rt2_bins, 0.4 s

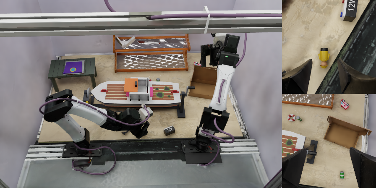R 279 -342 363, 85 12 -52, 15 -99 0, 87. L 85 -6 63, 41 -67 -61, -85 -53 1, 50. Camera -638 29 1172, 66 -2 -75, -4 -100 0

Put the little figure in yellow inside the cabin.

0 128 128 128 128 128 128 0 130 127 111 130 127 128 108
